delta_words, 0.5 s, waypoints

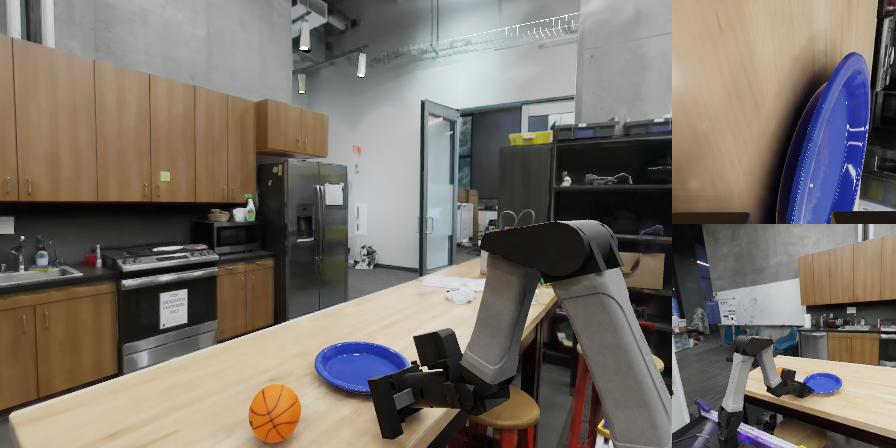R 130 387 717, -55 44 71, -27 -90 35, 8. Camera 406, 0 7 100, 100 -2 0

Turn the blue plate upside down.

R left 3 up 35 away 3 tipnear 1 close 8
